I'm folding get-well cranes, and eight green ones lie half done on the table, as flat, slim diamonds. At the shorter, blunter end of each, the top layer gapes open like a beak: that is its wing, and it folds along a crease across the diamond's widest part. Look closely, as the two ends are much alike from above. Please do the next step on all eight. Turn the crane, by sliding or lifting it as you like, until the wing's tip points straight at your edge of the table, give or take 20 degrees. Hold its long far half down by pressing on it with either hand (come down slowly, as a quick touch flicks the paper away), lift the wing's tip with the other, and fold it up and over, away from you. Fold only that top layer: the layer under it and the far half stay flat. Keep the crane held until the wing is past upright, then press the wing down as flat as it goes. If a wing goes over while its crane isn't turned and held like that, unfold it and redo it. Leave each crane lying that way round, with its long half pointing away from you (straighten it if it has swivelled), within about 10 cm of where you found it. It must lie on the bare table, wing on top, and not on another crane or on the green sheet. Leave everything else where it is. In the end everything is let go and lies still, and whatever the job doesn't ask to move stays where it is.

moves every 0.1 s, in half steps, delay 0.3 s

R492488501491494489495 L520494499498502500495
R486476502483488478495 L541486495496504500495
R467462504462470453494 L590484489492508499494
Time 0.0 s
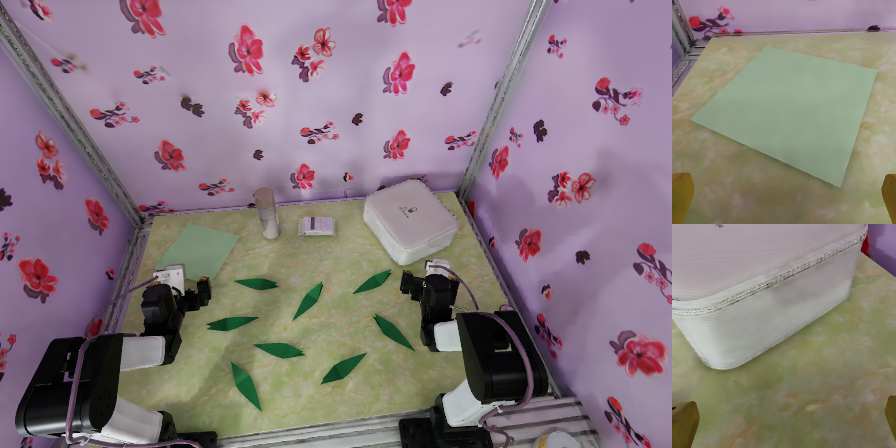C550 R569702376516541590598500482093 L398698371480537591598507519093

R450448512448454431494 L625474485492510497494
R443470505434438417494 L643484484492510497494
R447508487421430409494 L639496485490506497494
R453536470413422408494 L632496488490502497494
R454542468411414410494 L632494492491500495494
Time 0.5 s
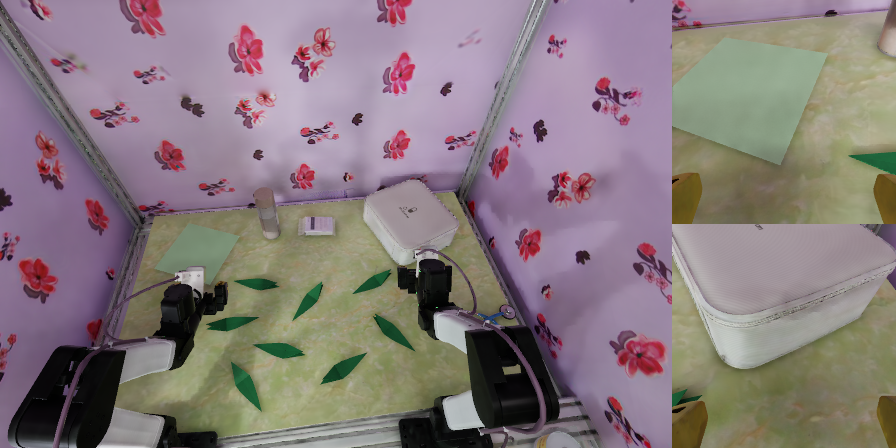C550 R563694380512550586598480499083 L416699369490543590599508508084

R452542468413406419494 L634498493491500495494
R450538467417398425494 L634504489488500497494
R446542465419390437494 L635508487488500497494
R442544463418384445494 L637508487490502497494
R440550460421378456494 L636512489490502497494
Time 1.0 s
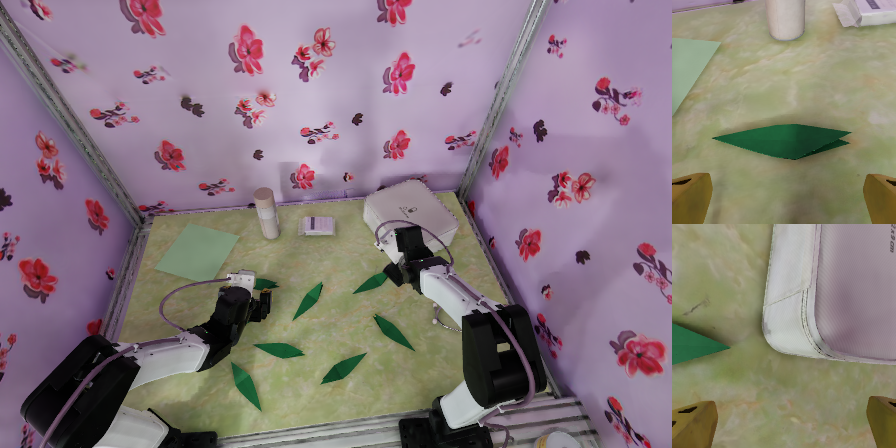C550 R551693383508578562565449556073 L449700365503550587600506493073

R439550460422372466494 L639514487490504497494
R443552455426378477494 L628514490493504495494
R447550453431386485495 L618514491495504495494
R462540449445410491500 L581512494496500498494
R472530448454430496500 L557508499496498500494
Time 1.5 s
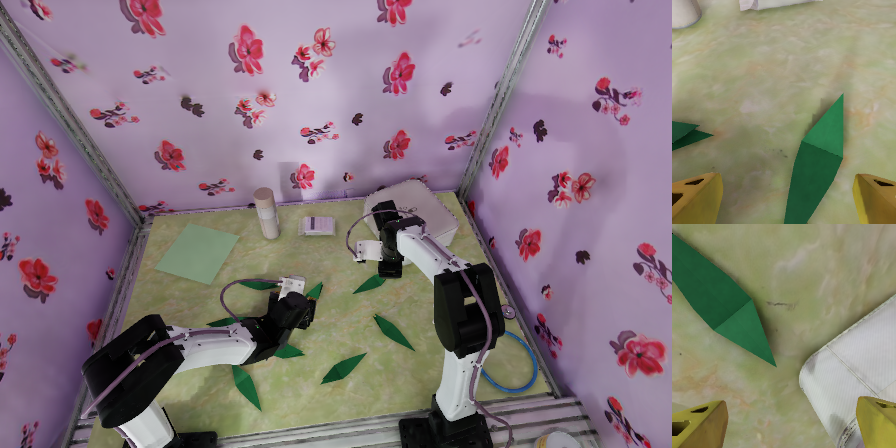C550 R539699387504595530496470595062 L481703361513556582598503482063

R484518450466456498500 L526500503498494500494
R489508458474472499500 L509496505500494500494
R493506463478484499500 L503496504502494502494
R494506467480488499500 L501496504502494502494
R494510467482492500500 L503496504502494502494
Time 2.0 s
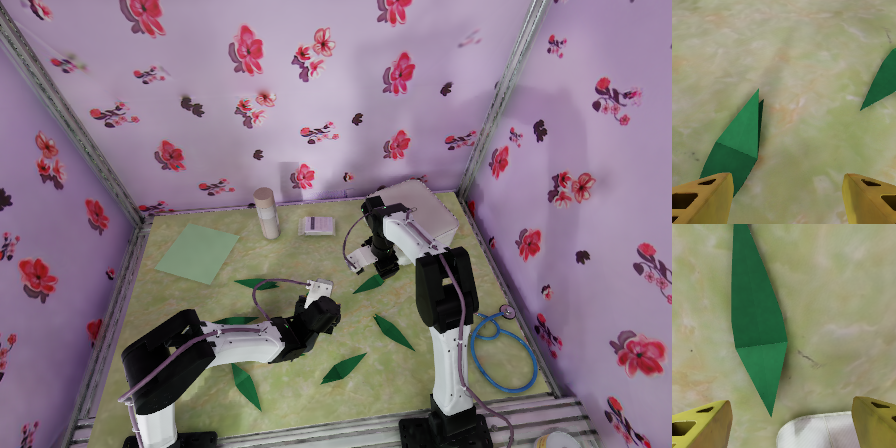C550 R533705386500600510454492588059 L496706359518558579597500477052

R494510467482494500500 L503494504502494502494
R496508471484496500500 L503494504502496500494
R499504478488496500500 L501496504502498500494
R500502486492498499500 L500500502502498500494
R503500492 L500500502502498500494
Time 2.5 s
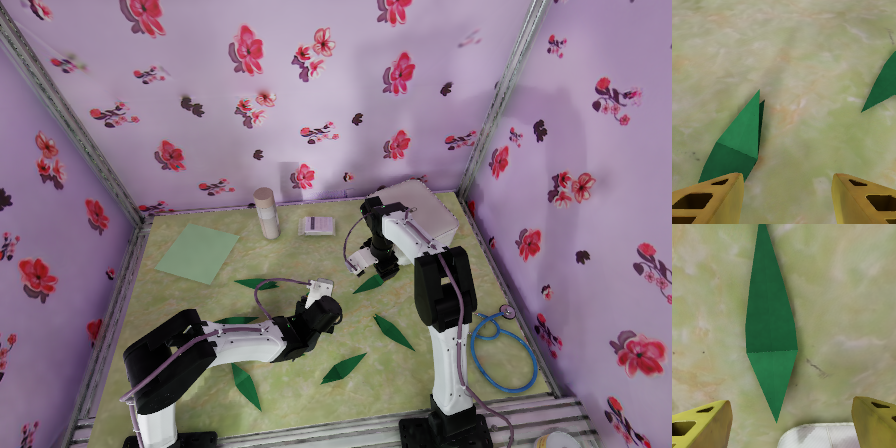C550 R532706383500600504449497586059 L496705359517558580598501479040

L502500502500500500494
L502498500500500500494
L502498500500502500494
L500500500500502500494
L500500500500500500494
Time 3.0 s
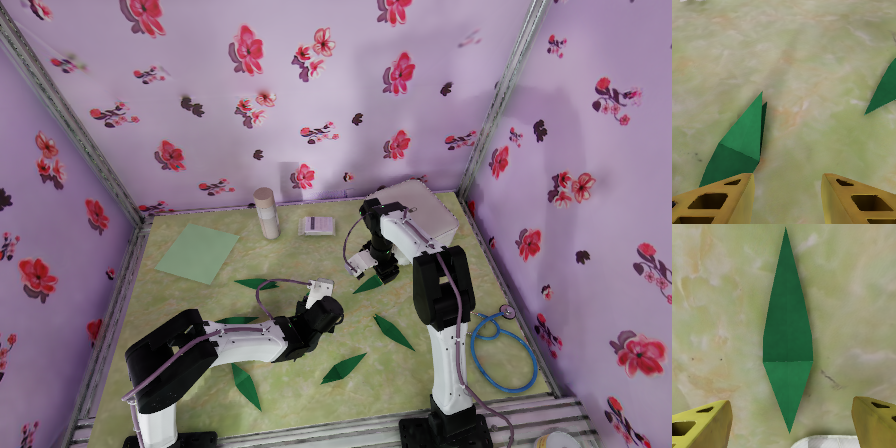C550 R532706381500600500448500586059 L496706359515558580598501480031

L500500500500500500494
L500500500500500500494
L500500500500500500494
L500500500500500500494
L500500500500500500494
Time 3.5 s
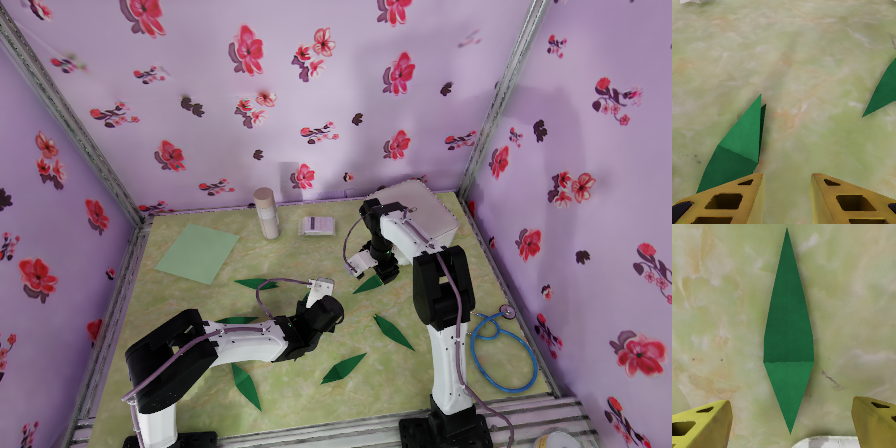C550 R532706381500600500448500586059 L496705360515558580598501480020

L500500500500500500495
L500500500500500500495
L500500500500500500495
L500500500500500500495
hold
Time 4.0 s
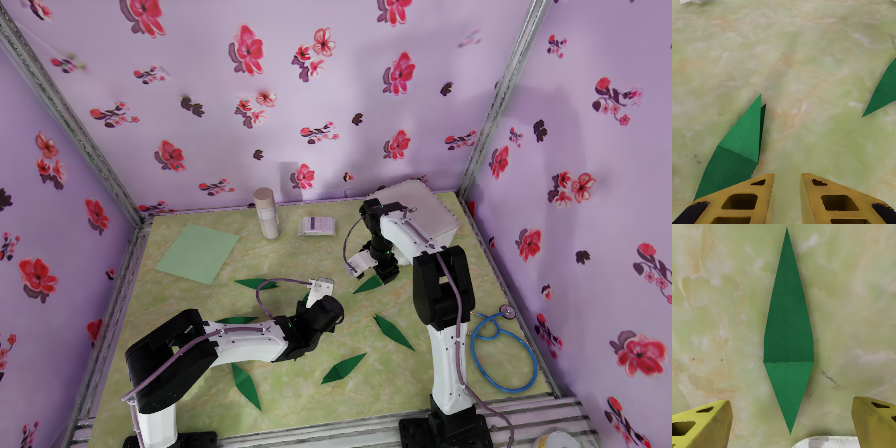C550 R532706381500600500448500586059 L496705360515558580598501480009

hold
hold
R492526497
R487552492
R487568490502502500500
R489572489
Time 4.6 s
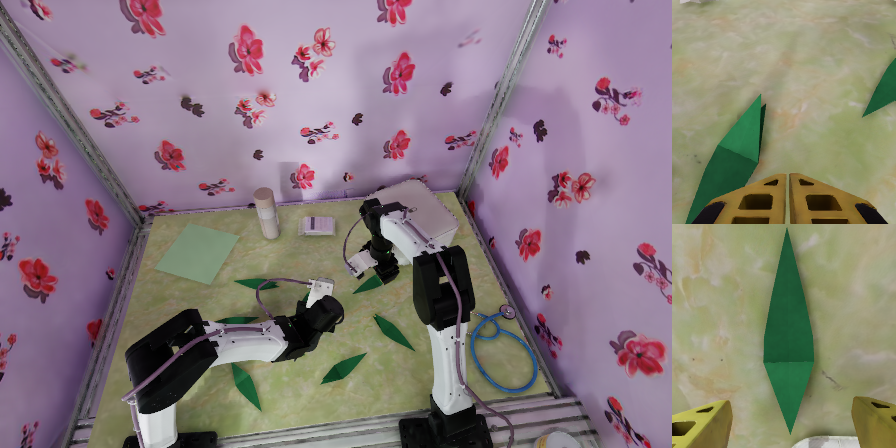C550 R532706381500600500448500586059 L496705360515558580598501480000

R492558497
R496542503504506500500
R498534502504506500500
R498530498
R501526494
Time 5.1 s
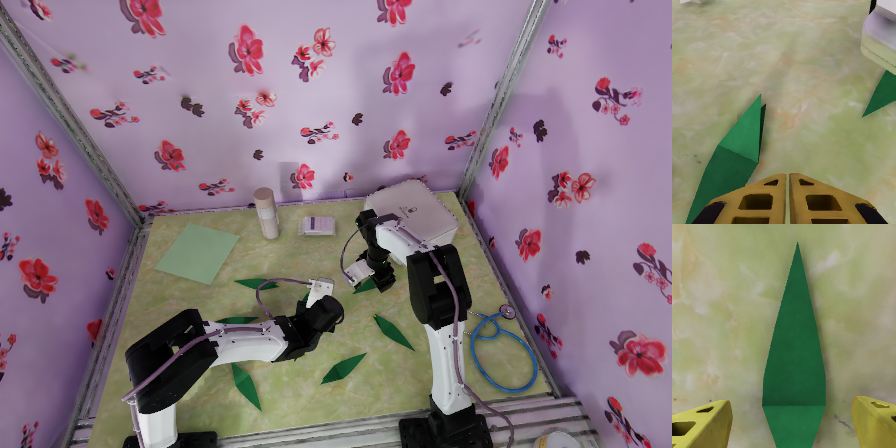C550 R530716380500600500447500585059 L496705360515558580598501480000

R501520494
R501516492
R501516492
R501516490
R501514490
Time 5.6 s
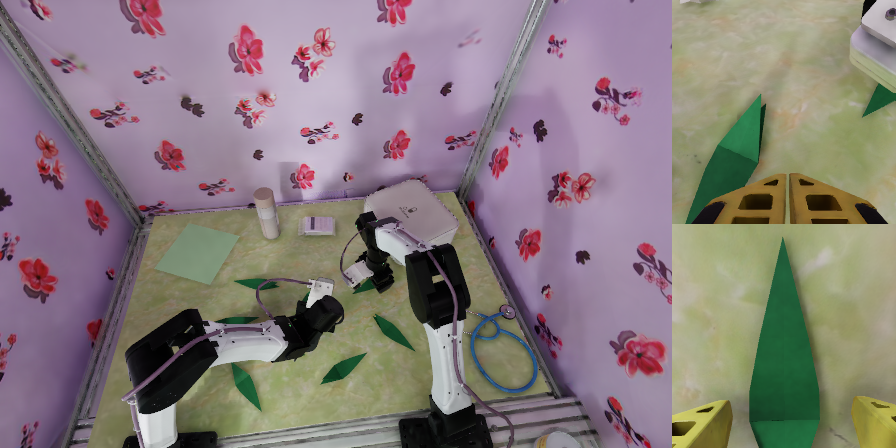C550 R530718381499600502447498585059 L496705360515558580598501480000

R501512490
R501508494
R502504498
R502504498
R500506498500500500495
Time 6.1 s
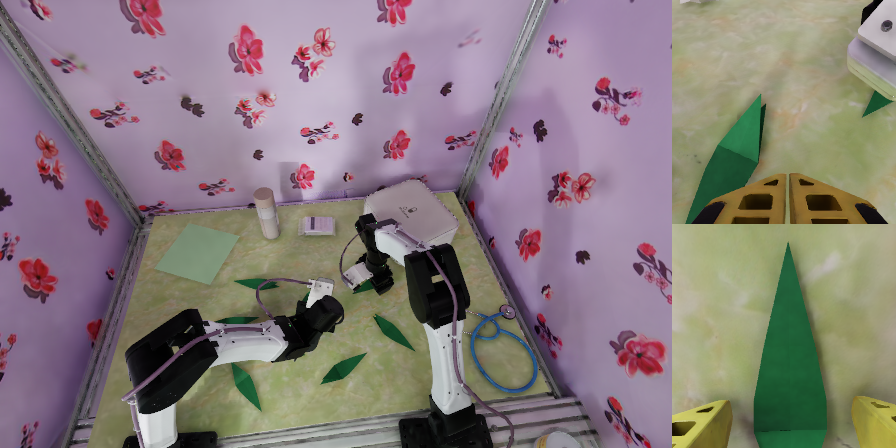C550 R530719380500600501448499586059 L496705360515558580598501480000

R500504498500500500495
R500502498500500500494
R500502500500500500494
R500502500500498500494
R500502500500498500494
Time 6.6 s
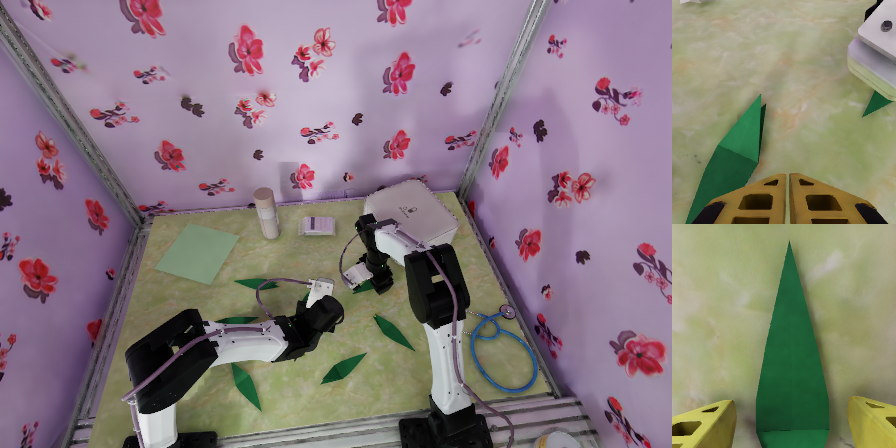C550 R530720380500600501449499586054 L496705360515558580598501480000

R500502502500498500494
R498502502502498500494
R500500500500500500494
R500500500500500500494
R500500502500500500494
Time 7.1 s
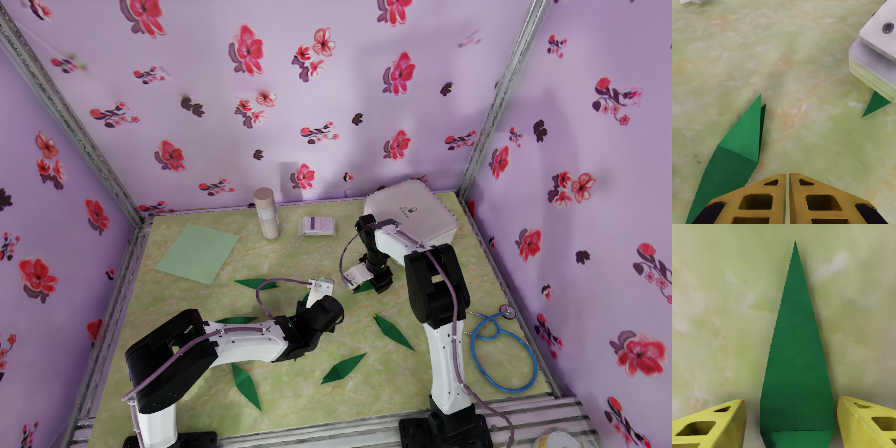C550 R530720379500600500449500586043 L496705360515558580598501480000

R500500500500500500494
R500500502500500500495
R500500502500500500495
R500500502500500500507
hold
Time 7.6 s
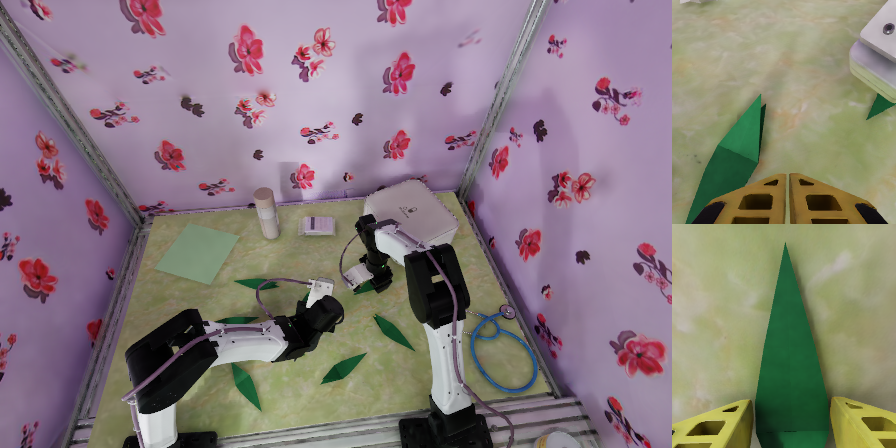C550 R530720379501600500449500586036 L496705360515558580598501480000

R498482502
R500464502
R496464501500514500500
R492466501500528500500
R480472499500566502500
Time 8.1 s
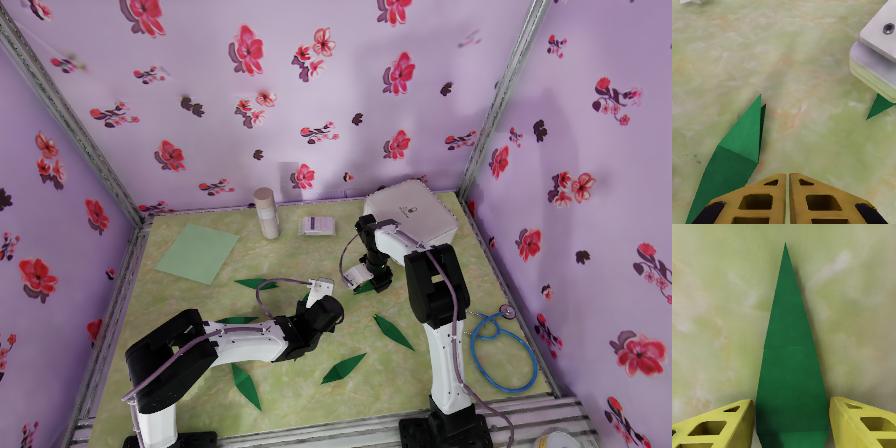C550 R530720379501600500449500586036 L496705360515558580598501480000

R472476500498600502500
R465476504500630504500
R463482503498646504500
R464484499496656503500
R464484501496660503500
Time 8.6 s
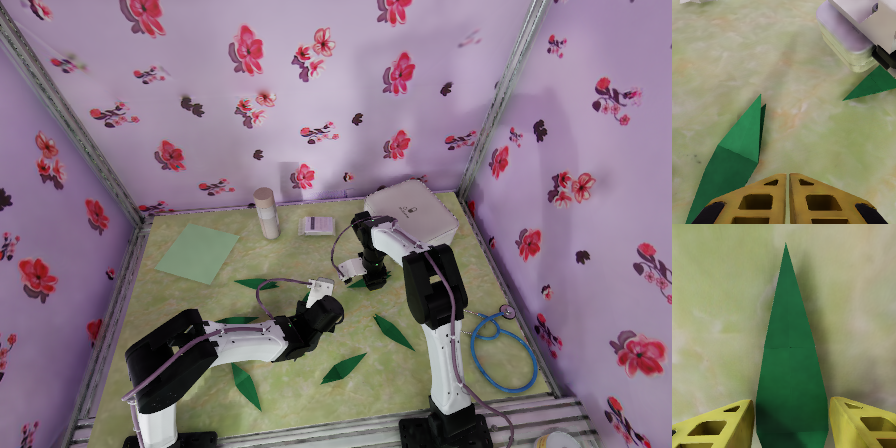C550 R527717380500600502478498598036 L496705360515558580598501480000

R463482503496662503500
R463480503497664506500
R467482504498654504500
R469482502498642504500
R478496501498612504500
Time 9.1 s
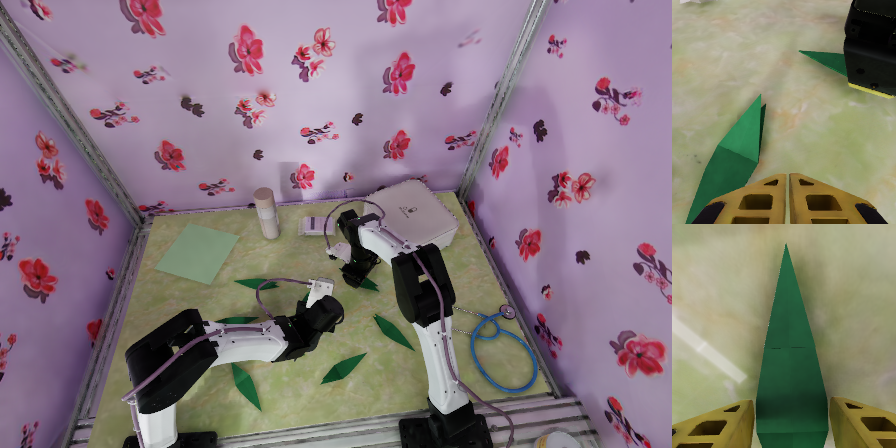C550 R519717382499600502563499577036 L496705360515558580598501480000

R486510500498584502500
R494512499498552502500
R498510504500530502500
R497500506502516502522
R497496506502508502522
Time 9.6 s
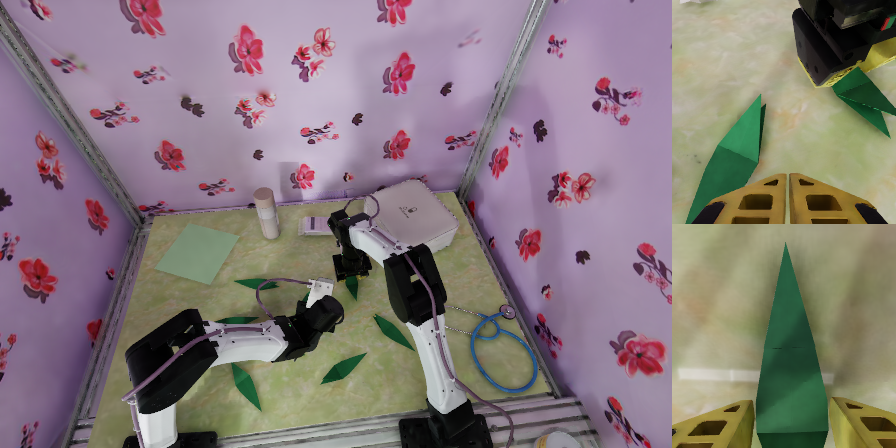C550 R514718381499600502599500517036 L496705360515558580598501480000

R497474506502504502513 L514500498
R497454508 L526500499
R494450513496504514495 L559504497
R490452517491506525495 L581508496
R487462521478510544494 L587514495
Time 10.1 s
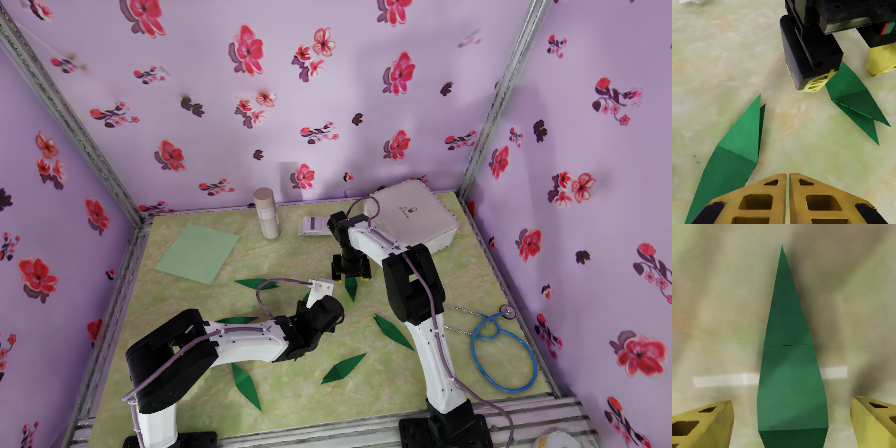C550 R514719381500600502600500507057 L497705360515558580598501480000

R489472523468514559494 L577522494
R491478527461516568494 L545522496
R485478522459512571494 L524520499498496504500
R479476509466506562494 L504514500498496504500
R474472497473500551494 L498508502
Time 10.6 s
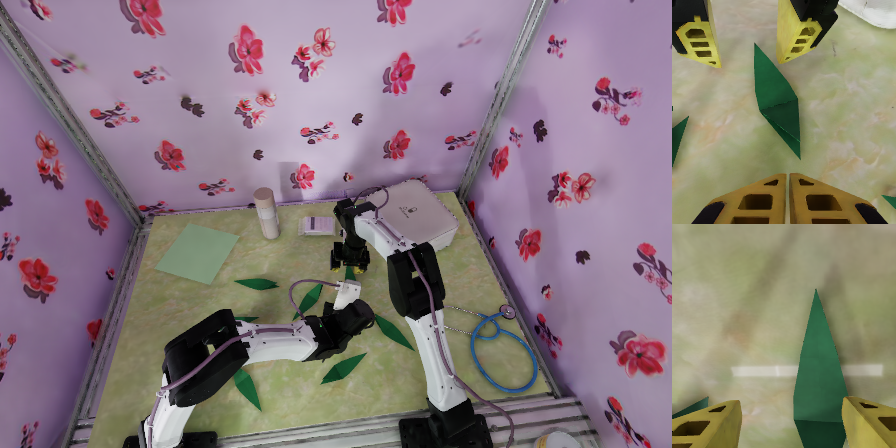C550 R511714387479598496598521500048 L515707359518557580598500478000

R480468485482496534494 L496504500
R485464488491496523494 L496504500
R495468491496496516500 L496502500
R501474494499496512500
R504474497499496510500
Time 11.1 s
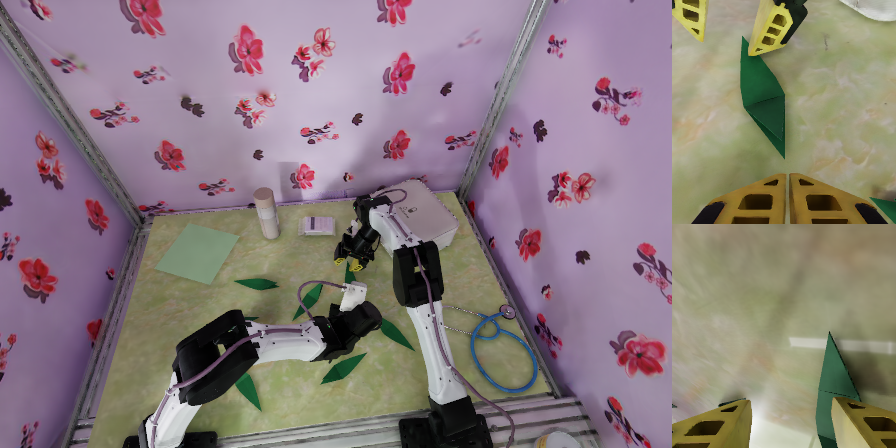C550 R508715390453586482588546487037 L517709359517558580598501479000

R504476497499498508500
R506478499499498506500
R506484503
R503486504
R500492502
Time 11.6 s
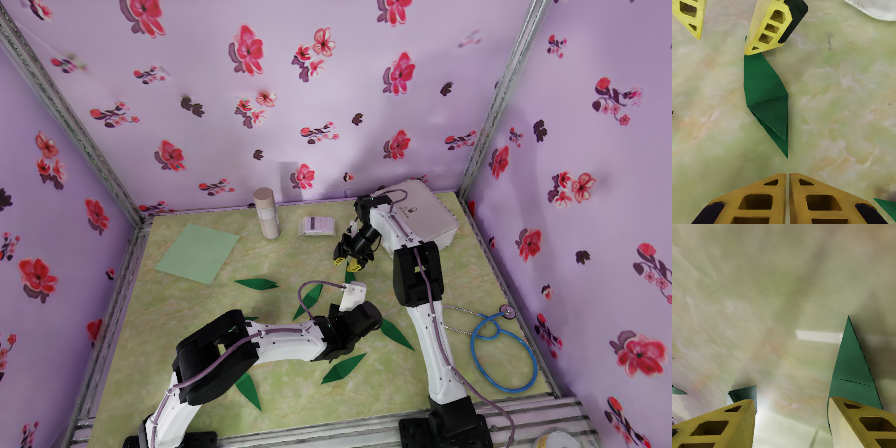C550 R508714389449584479586549487035 L516709359516558580598501480000

hold
hold
hold
hold
R504512500498502500500 L508512497500502500500
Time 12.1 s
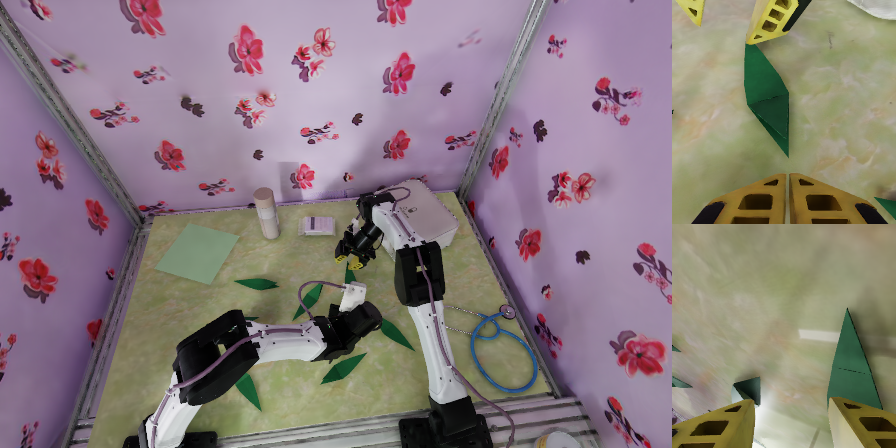C550 R508711389448583480585551488035 L516709359516558580598501480000

R508522499496502498500 L515522492500506500500
R508528497494502497500 L513530496
R509534495492502497500 L510530501
R507538495492502497500 L508520513502504496500
R507540495492502497500 L506514519503502494500
R507538495492502497500 L503508523
R506536497492502497500 L503502525502504496500
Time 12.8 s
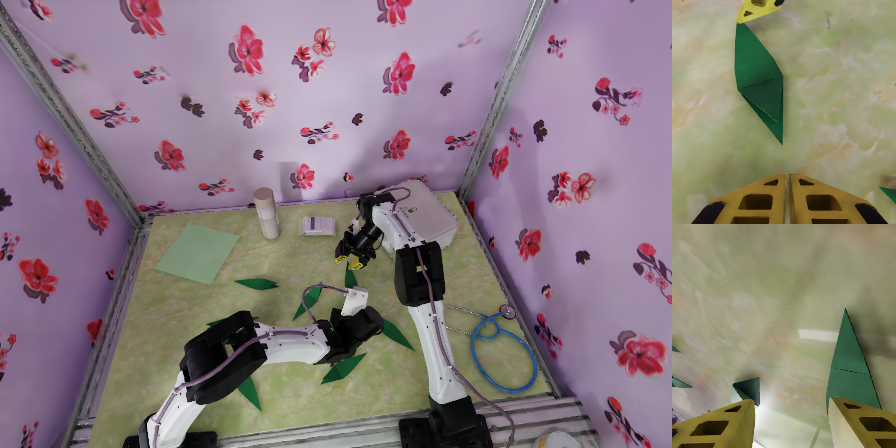C550 R508712389448583479585550487035 L517714358516559579598503479000

R506536497492502497500 L503496527502504496500
R504532499494502497500 L503494525503504494500
R504524499 L505492521503504494500
R504516500 L508494515501504494500
R504516500 L508496513500504496500
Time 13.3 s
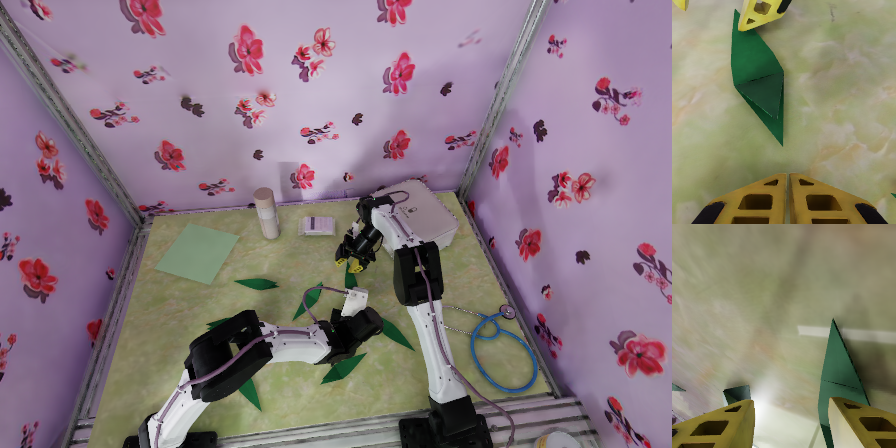C550 R509715388449583477586549486035 L517717359515559580598504479000

R504516500 L506496513500504496500
R504516500 L506496513500504496500
R504516500 L505496511
R504516500 L503496508
R504514500 L504498502
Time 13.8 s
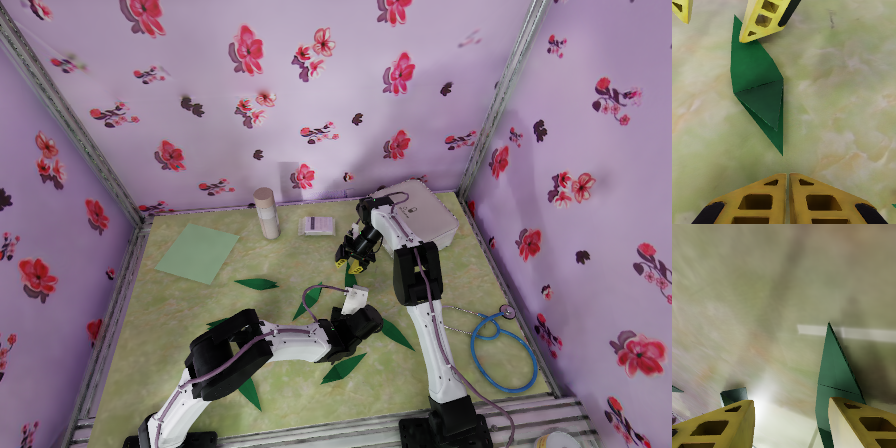C550 R509716388449583477586549486035 L518716360516558580598503478000

R502510502
R502508502
R502508502
R502508502
R502508502
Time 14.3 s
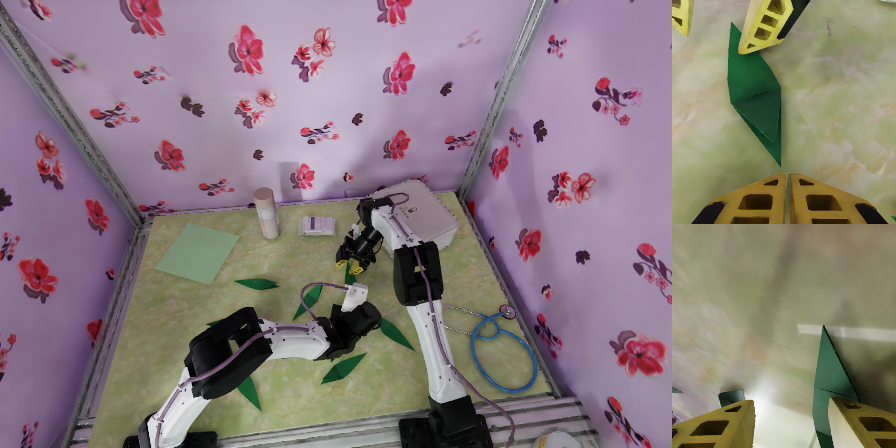C550 R509717388449582476586549485035 L518715362518558580597501477000

R502508502
R502508502
R502508502
R500506502 L497504508
R500504502 L494504519
R500504502 L495502526
R500504502 L494498532
R500504502 L498484532
R500504502 L500476528
R500504502 L502472531504500499500
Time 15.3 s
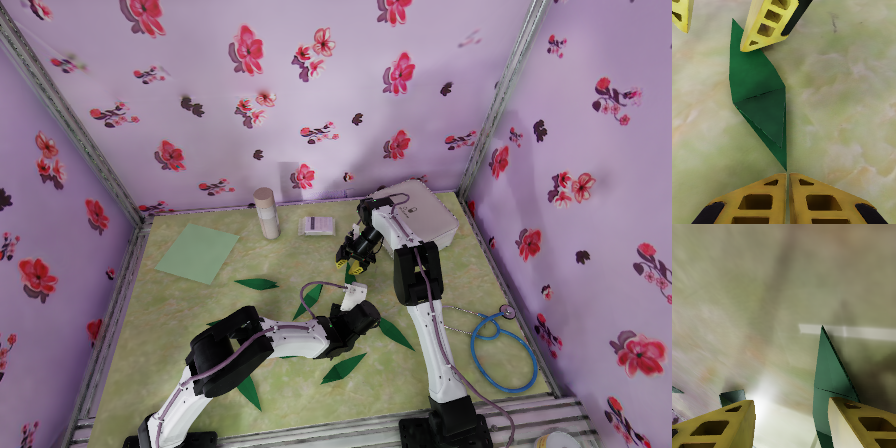C550 R509717388448582476586549484035 L517717364517558579597502478000

R500504502 L502470532
R500504500 L499472540504500500500
R500504502 L496476544504502500500
R500504502 L492490549
R500504502 L492502549502502502500
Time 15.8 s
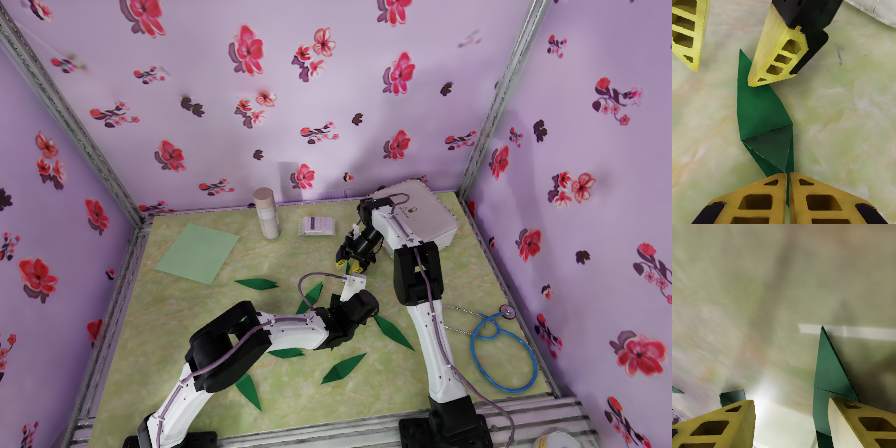C550 R509717388448582476586549484034 L518713369518556581598500478000

R500504502 L496510546
R500504502 L499512540504502500500
R500504502 L502512531
R500504502 L505510525
R500504502 L506504519
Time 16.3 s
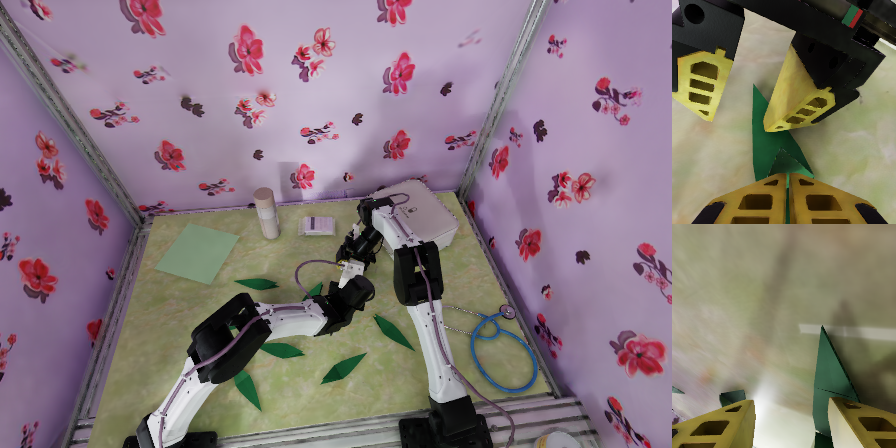C550 R509717388448582476586549484034 L516712378517555582598502479000

R500504500 L506500517
R500504502 L504494513
R500504502 L505490511
R503492504502498498500 L505490509
R507478507506498501500 L503490508
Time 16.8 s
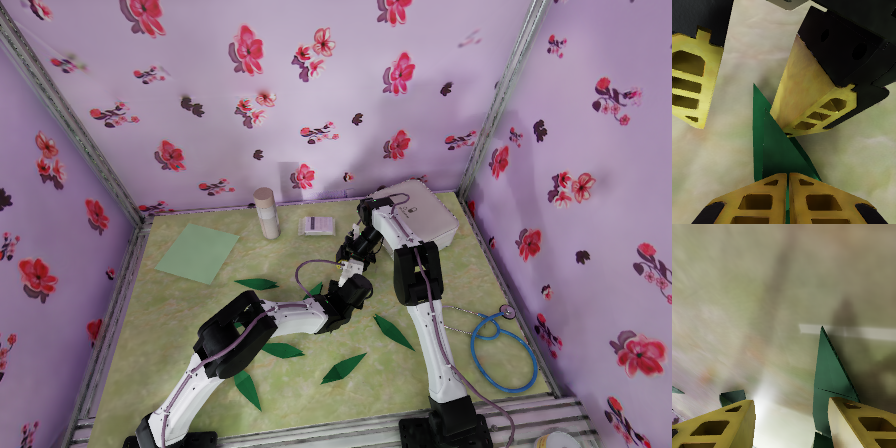C550 R509717388448582476586549484034 L516716381517555582597503478000

R518464518514500484500 L503492508
R529450530522500467500 L503494508
R526424532526502473500 L501498506498500498500
R516404518520502488500 L502504502
R510408501513504508500 L500512500496500501500
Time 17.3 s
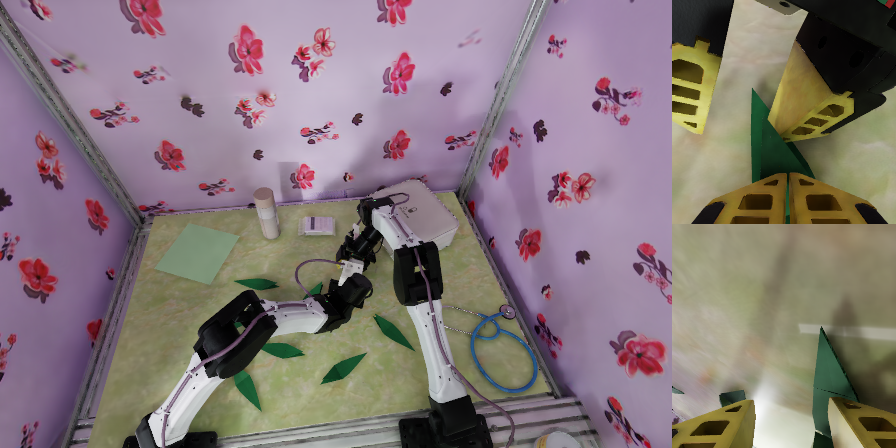C550 R510717389450584478587547485034 L516715382518554582597502478000

R504402500516504520500 L498518498494500503500
R501420504519504523500 L497520496492500503500
R496434516525504525500 L493520493492500503500
R485438520526500521500 L489520491491500505500
R479434520524498517500 L485522488491498505500
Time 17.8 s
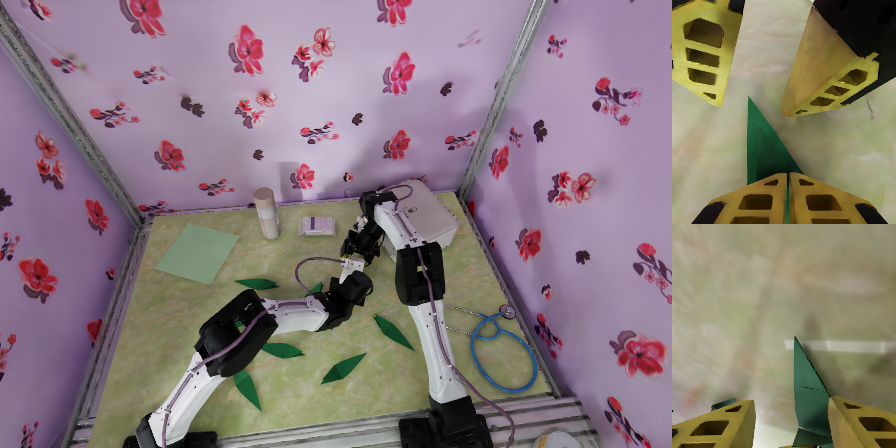C550 R514714392455588484589543485034 L517715383519553582597500477000

R477424519522498515500 L485522488491498505500
R480424512519498512500 L486522486491498505500
R483422506517498512500 L485522488491498505500
R483420504515498512500 L485522488491498505500
R485424504515498510500 L485522488491498507500
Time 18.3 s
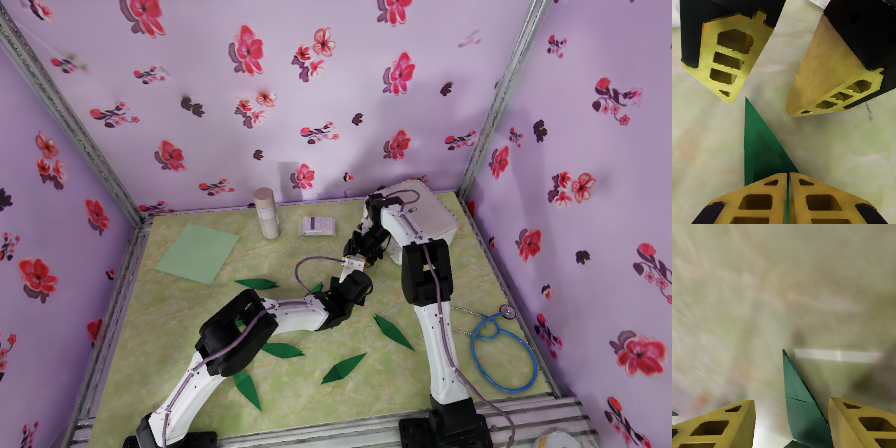C550 R515716394450586489586548485034 L518715383520554582597500477000

R489438505511498507500 L486522486491498507500
R494462501508498503500 L485518488493498505500
R496486498 L489514491496498503500
L491510493
L493508493
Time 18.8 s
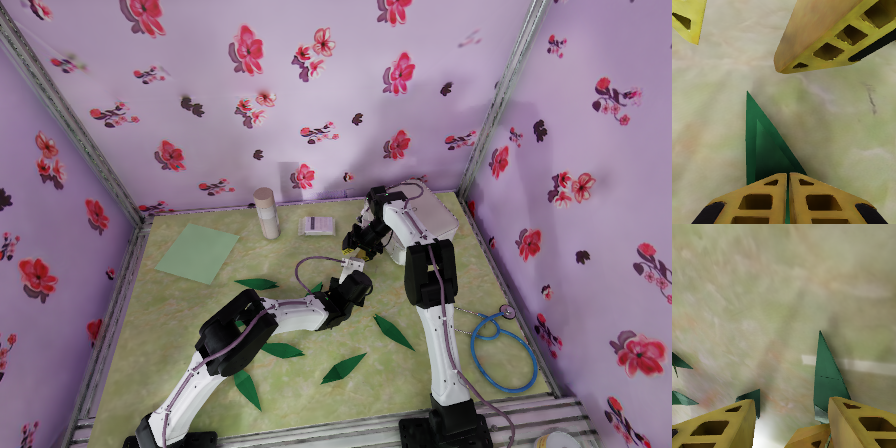C550 R513707395446584495584553488034 L517716383519555581597501477000

L495506495
L496502498
L496502498
L496502498
hold
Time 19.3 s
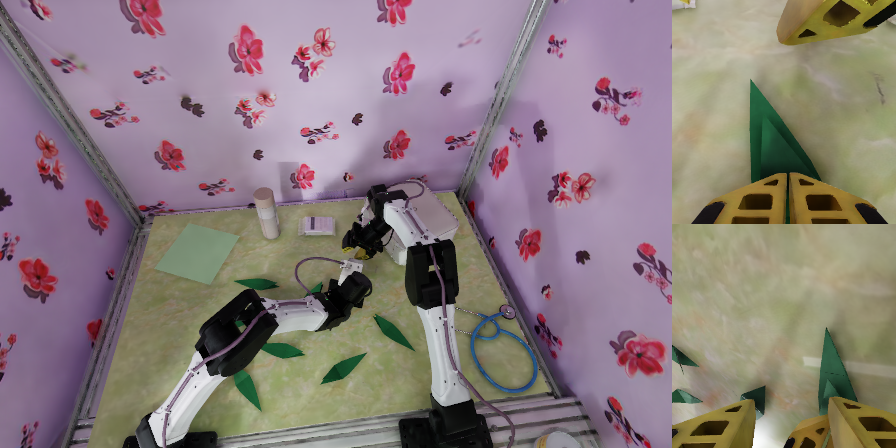C550 R513706395446584495584553489034 L516718382518557580597501477000

L500484500500500498500
L502466500502500496500
L504440502505500495500
L506414503507500491500
R495492495508486497523 L498392484507498493500
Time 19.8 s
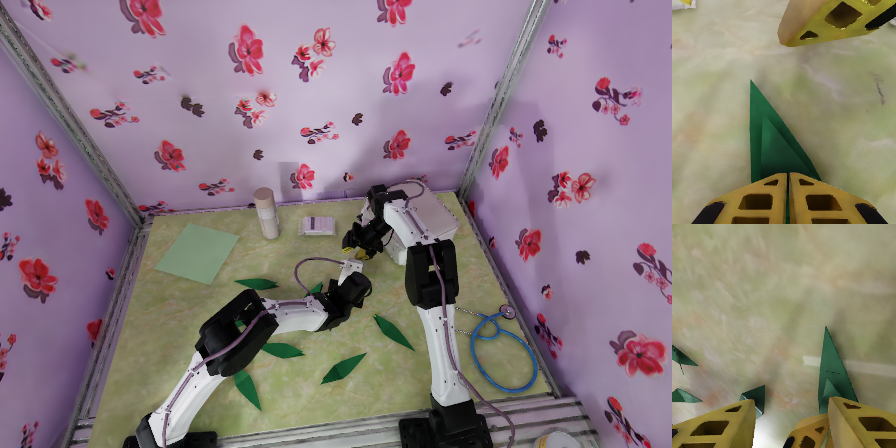C550 R513706395446584495584553488034 L516718382518557580597501477000

R487482488519472494523 L494370467507496491500
R473478474538440489513 L477376423507492491500
R457476460557410483500 L467392381507486493500
R446484447565386480500 L456432349505484495500
R447502443567376476500 L453458343504482497500
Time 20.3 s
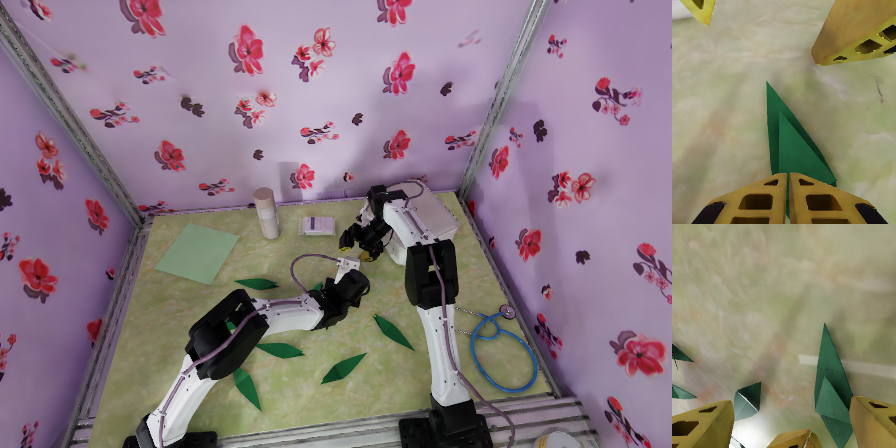C550 R513706394447585494585553495057 L513711379517558580598501479000

R452518452566370476500 L442472350504478497500
R459528461564368476500 L435474357507474495500
R460528465562364475500 L440474371509472493500
R460524465557362477500 L444476384511472493500
R458518464553360476500 L454482420511476493500
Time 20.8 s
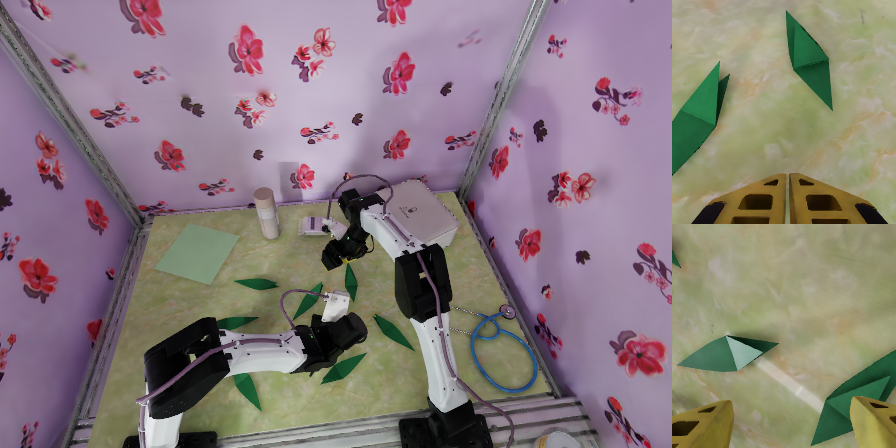C550 R501702382462592492567534566057 L503707347511561579599504483000

R456514464547358476500 L460486447511480495500
R456514464541358475500 L472478480509484493500
R459514461536356472500 L484468496511488493500
R464514463528366473500 L494464501511494495500
R470516468520376472500 L498464502511496495500
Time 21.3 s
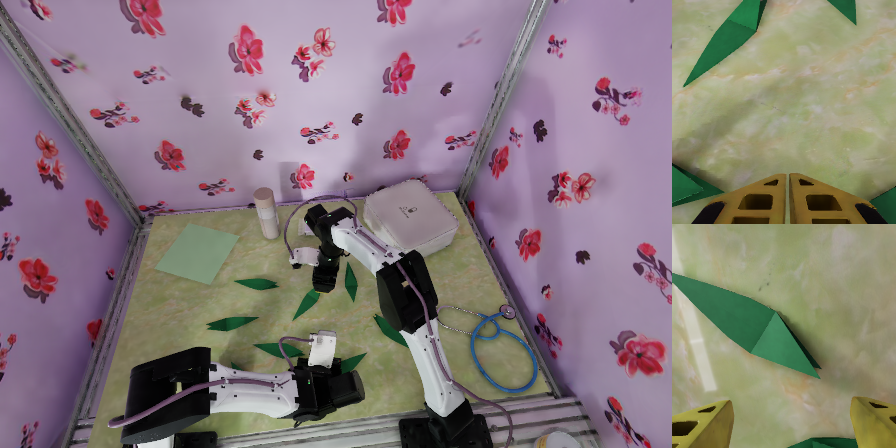C550 R490705373480598495494504600057 L495710327503561579600504493000

R483522478511404475500 L500464502508498497500
R496534483505430474500 L502464500508498497500
R510546487499458478500 L502468500508500497500
R513546492496476481500 L506476501506500497500
R511542495496486485500 L506486503
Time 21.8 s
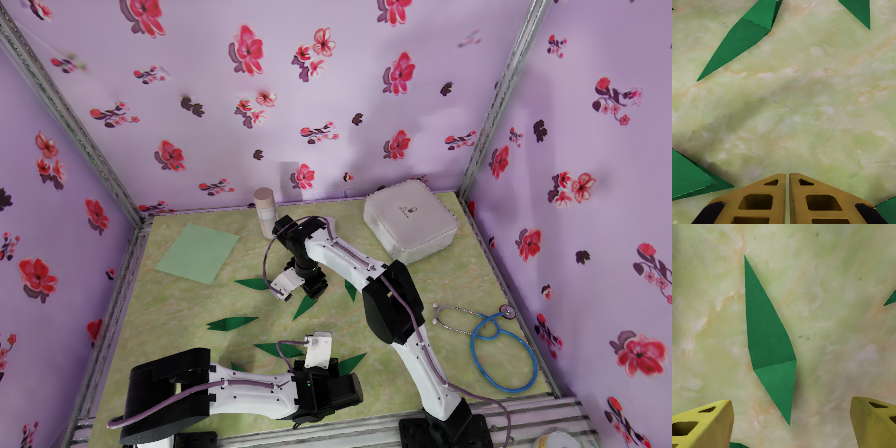C550 R480702366491600503428491569057 L493709327501559580600502497000

R509540495496490487500 L504494502
R509540495496494487500 L504496502
R507540495496496487500 L506498501
R507534495495496489500 L506498501
R502520496497498494500 L506498501
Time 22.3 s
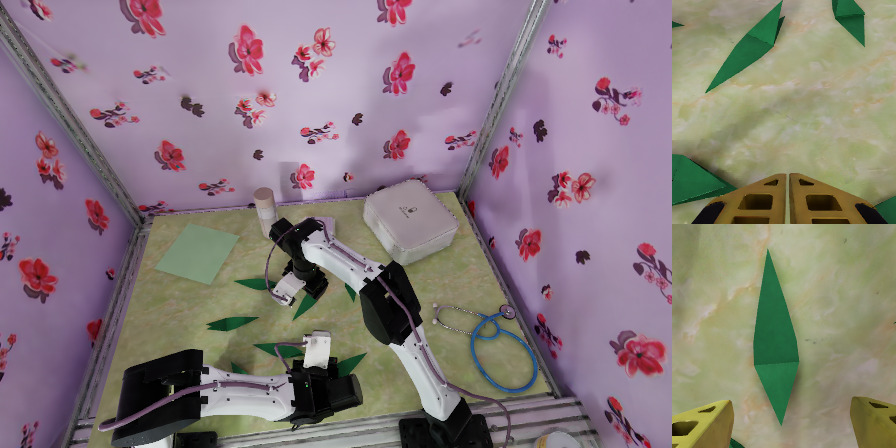C550 R480703365495600503419494559057 L493706327501557582600502497000

L506498501
R500494500 L506498501
R500496500 L504498500
hold
hold
